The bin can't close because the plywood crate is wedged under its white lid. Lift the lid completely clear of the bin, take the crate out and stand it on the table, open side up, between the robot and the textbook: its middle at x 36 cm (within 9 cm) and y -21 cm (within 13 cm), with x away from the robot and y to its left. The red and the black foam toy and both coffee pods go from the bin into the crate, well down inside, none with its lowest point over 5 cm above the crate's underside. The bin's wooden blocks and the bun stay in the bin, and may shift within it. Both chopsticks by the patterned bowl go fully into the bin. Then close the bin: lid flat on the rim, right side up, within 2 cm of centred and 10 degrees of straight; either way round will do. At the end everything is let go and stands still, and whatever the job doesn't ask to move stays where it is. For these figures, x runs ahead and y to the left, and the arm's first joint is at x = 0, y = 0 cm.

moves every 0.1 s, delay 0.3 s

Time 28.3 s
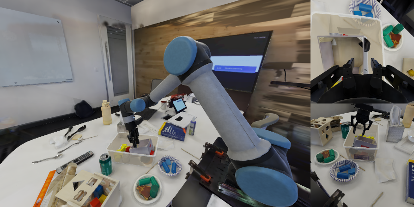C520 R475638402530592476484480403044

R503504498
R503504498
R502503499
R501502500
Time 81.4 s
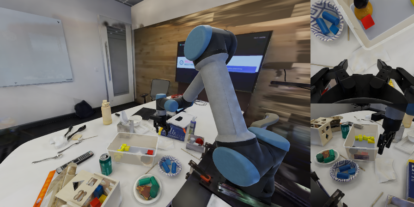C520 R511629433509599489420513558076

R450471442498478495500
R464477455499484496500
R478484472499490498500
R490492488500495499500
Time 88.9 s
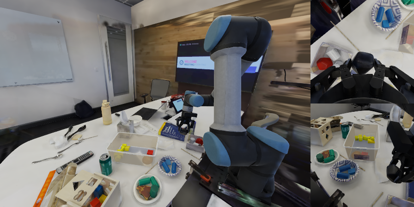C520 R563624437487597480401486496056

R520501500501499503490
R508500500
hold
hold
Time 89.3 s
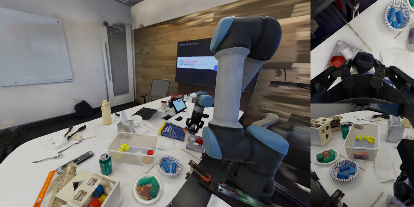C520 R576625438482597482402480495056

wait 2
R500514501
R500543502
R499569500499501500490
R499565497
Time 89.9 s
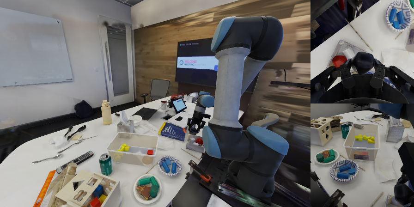C520 R577625438481596482402479494056

R499536496
R499511497
R499502498
R499502498
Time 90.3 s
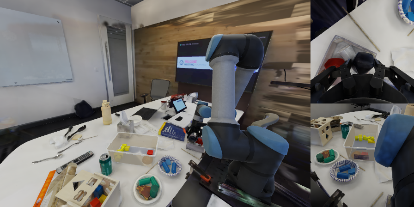C520 R577645439481596482402480495056

R499502498
R499502498
R499501498
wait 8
R500500499499499501514
R500499499499499501512
R500495499499500500512
R500492500500500500509
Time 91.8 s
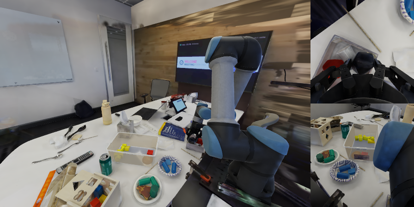C520 R577646438480596482402479495056

R500488500
R500486500
R501490501
R501495501
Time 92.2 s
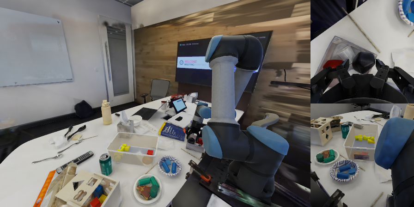C520 R577644438480596481402479495068

hold
hold
hold
R501499501
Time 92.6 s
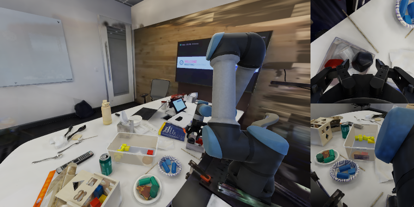C520 R577641438480596481403478494068

hold
R500493501500501499460
R500488501500501499460
R500484501500500500460
R500484501500499500460
R500489501500500500475
R500495501501500500486
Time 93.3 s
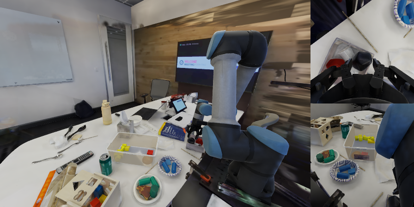C520 R577638438480596481402479495039

hold
hold
hold
hold
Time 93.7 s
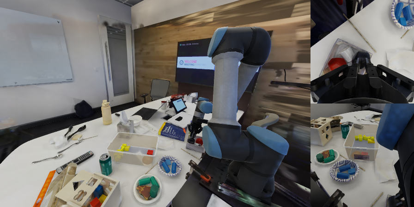C520 R577635438480596481402479495014

R493502486500490496500
R482506453502467487500
R478507426503447479500
R484503432503450481500
R494500465501473490500
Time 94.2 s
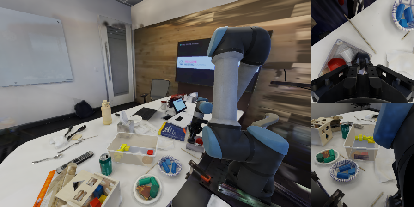C520 R575636435485597480403482487014

R499499490500492497500
hold
hold
hold
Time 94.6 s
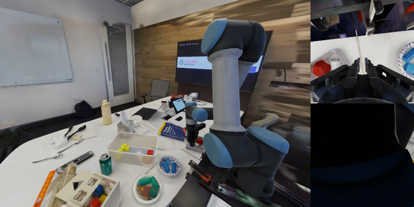C520 R570637415513597482419500441014

hold
R501507500
R504522501500496499500
R508541499501492498500
R511552495501490497500
R511550491500490497500
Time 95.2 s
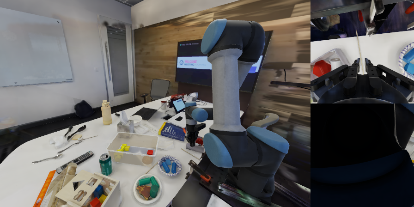C520 R571638415514597482420501440014

R508535491499493498500
R504517494499496499500
R501505497
R500502498
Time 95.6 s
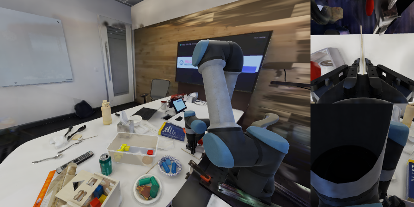C520 R574655414519597485427504432014

R500502498
R500502498
hold
hold
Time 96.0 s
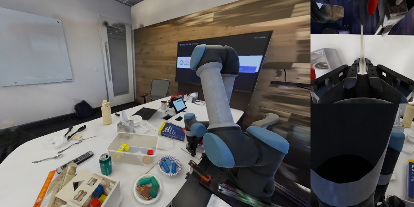C520 R575657413520597486429504430014

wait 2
R500500500500500500486
R500500500500500500486
R500500500500500500486
hold
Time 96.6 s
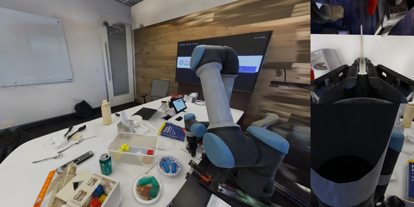C520 R575658413520597485429504430014

hold
hold
hold
hold
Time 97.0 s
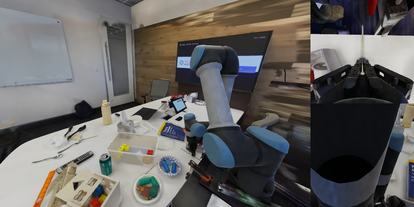C520 R575658413520597485429504430003

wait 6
R496493504501500501496
R484475513503497503496
R470452521506494506496
R461435524508492508496
R462435519508493508496
R472451512506495505496
R486476505503497502496
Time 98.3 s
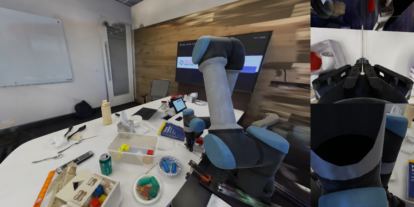C520 R568647417516598490432504427004

R496493502
R499498502
R499498502
R499498502
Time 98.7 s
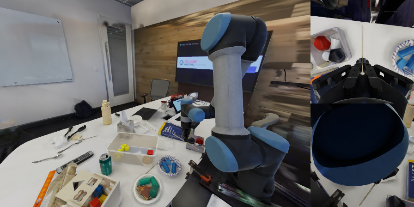C520 R559632421511599497436505423004

R499499502
R499499502
hold
hold
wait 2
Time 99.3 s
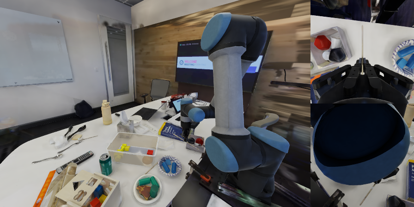C520 R559632421511599497436505423004

R497499502
R488499507499497500496
R474499514497494498496
R459499519495490497496
R445497521494488495496
R432495519494485494496
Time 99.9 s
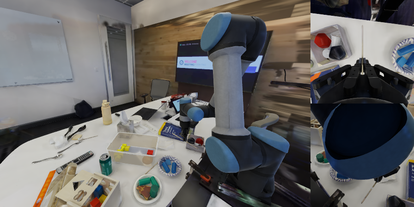C520 R556631423511599497438504422004

R420492514494484492496
R412489505494482492496
R406486495495482491496
R405483485496481491496
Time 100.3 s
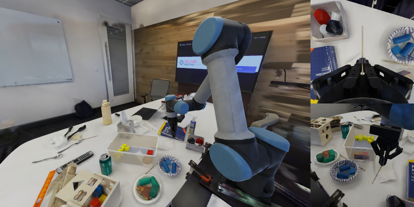C520 R535629431518598492451502413004

R408482476496482491496
R416482468497483491496
R427483464498485492496
R441485465499488493496
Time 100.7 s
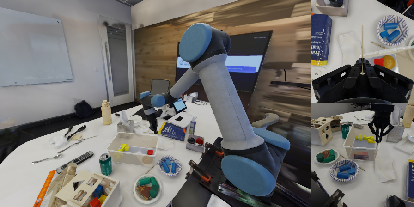C520 R496622428532595492476500403004

R457489471499491494496
R474495481499494496496
R490500491499497498496
R499503498
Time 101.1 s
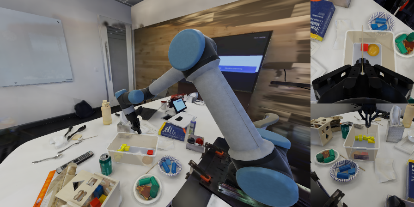C520 R472615416540591497492500400004

R501504500
R501504500
R502504500
R502502500
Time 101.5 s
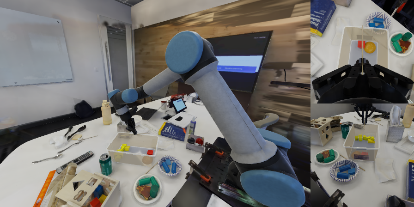C520 R469614414542591497495499400003

hold
hold
hold
R499523502501502500496
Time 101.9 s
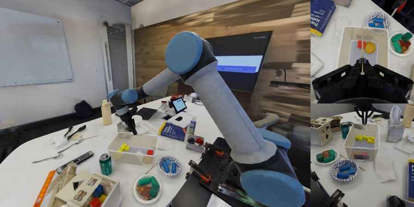C520 R469615414542591497495499400003

R497572503501505500496
R499616501501509499496
R503608497500508499497
R504558497500505499497
R502515499
hold
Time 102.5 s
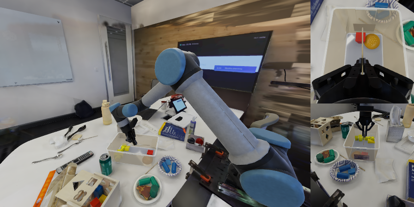C520 R469642414542590495488500401003

hold
hold
R500499501500500501519
R500498501500500501519
R499496500500500500519
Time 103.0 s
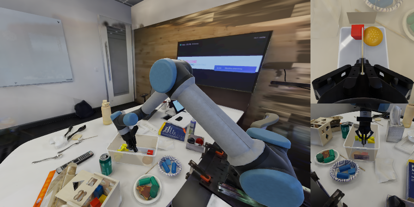C520 R470651414543590494486500401003

R498494500500500500509
R497490501
R496488501
R497490501
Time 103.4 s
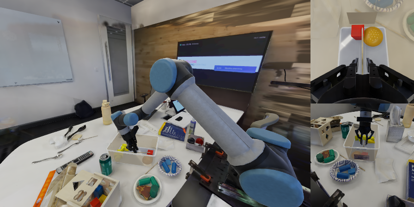C520 R470651414543590494485500401022

R497493501
R498495500
R498495500
R497496500
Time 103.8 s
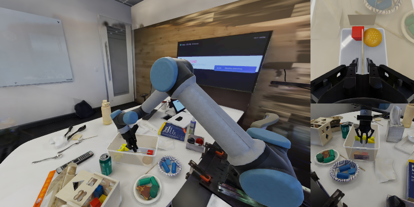C520 R470649414543590493485500401022

R497496501
R498497500
R499498500
hold
hold
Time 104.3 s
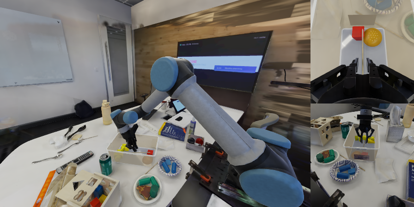C520 R469648414542590494485500401022

hold
R500494499500500500492
R500488499500500500492
R500484500500500500492
R500485500
R500491500
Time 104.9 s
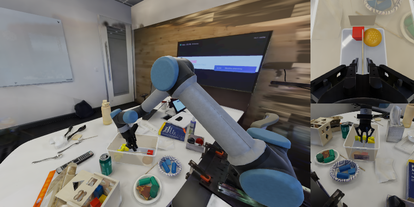C520 R469646414542590494485500401018

R500496500
hold
hold
R502495500499504500500
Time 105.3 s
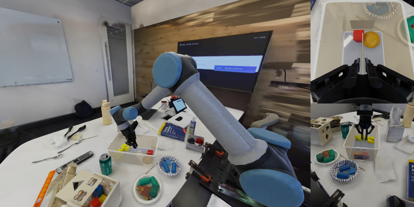C520 R469642414542590494485500401014

R508484502497515499500
R515470504495529498500
R519460505494538496500
R518458505494537495500
R513468504495526496500
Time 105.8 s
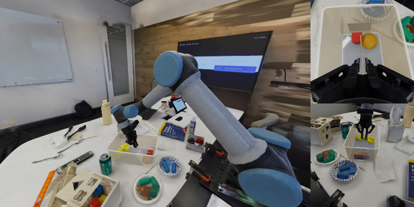C520 R472637414542589484469497405014

R506484504498512498500
R502496503500503500500
R500500503
hold
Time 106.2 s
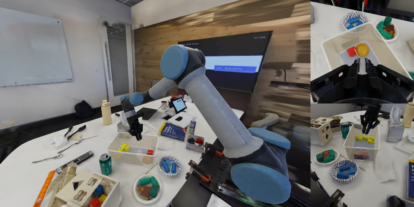C520 R476626415537586465439494421014

hold
hold
hold
hold
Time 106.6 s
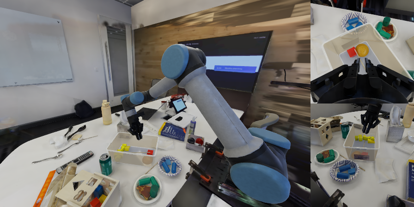C520 R476625415536586464438494422014

hold
R507500504499504500500
R526501515498515499500
R551501527496530497500
R573500535494544495500
R586498534492553495500
R590496529491556494500
R585494521490555494500
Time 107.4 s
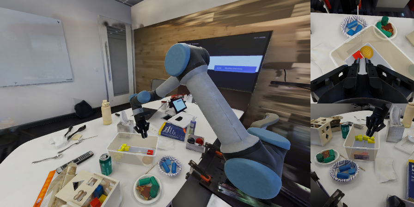C520 R488625421528584454421493439014

R573493514489550494500
R556493508491540496500
R535495504494526498500
R515498501497511499500
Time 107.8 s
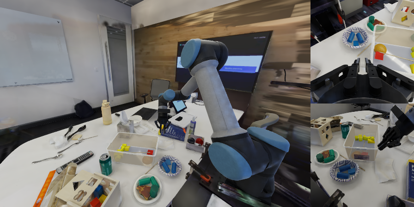C520 R520624431494576435400497505014

R504500499499503500500
hold
R500500498
hold
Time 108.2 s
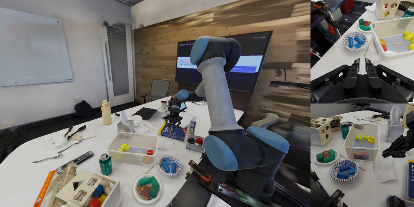C520 R532622433476572435406501535014

hold
R498506497500501500500
R492522492499505499500
R486542483498510499500
R480558472496514499500
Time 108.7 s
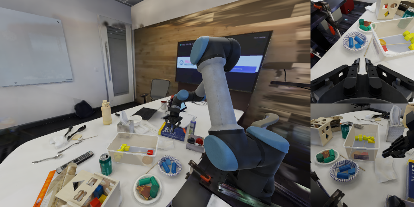C520 R532623433476572435406501535014

R479563464495516499500
R479561459495516498500
R481553458495515498500
R485541462495512499500
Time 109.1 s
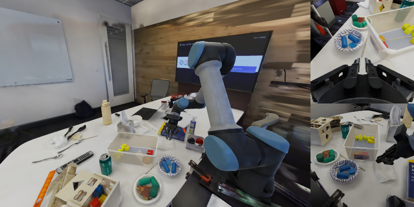C520 R526640425467570437413503550014

R490526473496508500500
R496512487498504500500
R498504494
R500502497
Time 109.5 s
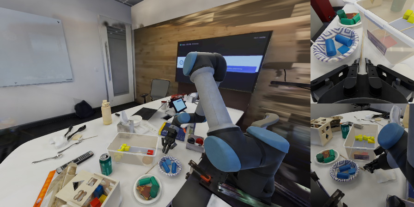C520 R520656413457568440423507563014

R500502497
R500502497
R500502497
R500501498
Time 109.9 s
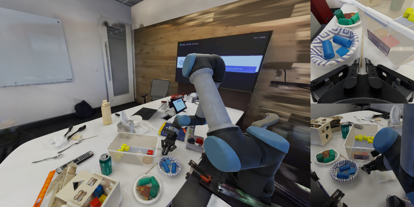C520 R520657412457567440423507564014

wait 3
R500500500500500500486
R500500500500500500486
R500500500500500500486
hold
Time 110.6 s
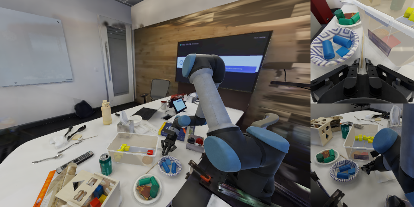C520 R520657411457567440423508564014

hold
hold
hold
hold
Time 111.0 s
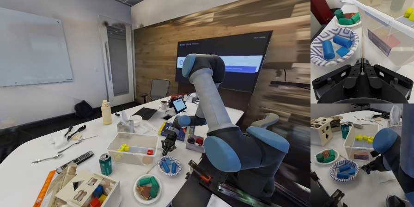C520 R520657411457567440423508564003

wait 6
R504499503
R508499507500500501497
R511498511501500502497
R510498513
R507498509
R507498509502500501497
R508498510
R508498511
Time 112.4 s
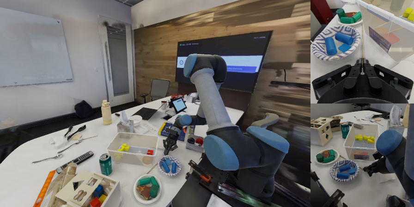C520 R523657414456567440423506564003

R507498510
R507498509502500501497
R507498510
R506498509
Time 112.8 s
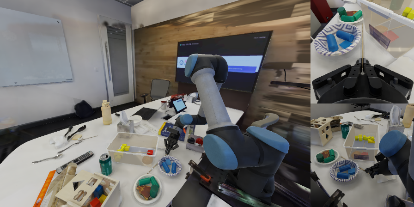C520 R526657416455567441423505564003

R505498509
R505498508501500501497
R505498508
R505499507
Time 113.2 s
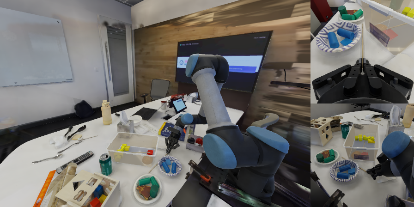C520 R527656418455567441423504563003

R505499507501501501497
R504499506
R504499505
R503499505
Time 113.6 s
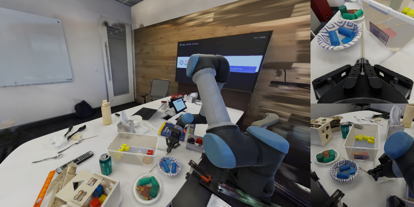C520 R529656419455567441423503563003

R503499505
R503499505
R503500505501500501497
R504500505
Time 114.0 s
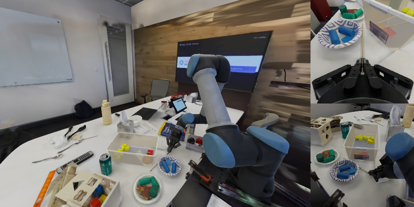C520 R530656420454567442423502564003

R503499505
R503499505
R503499505
R504499506
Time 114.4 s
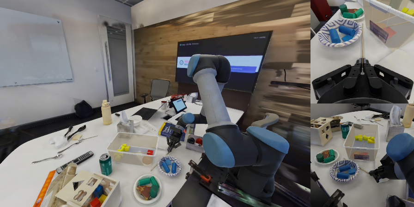C520 R530656421453567442423501563003

R504499505
R503499505
R502500504
R502500504
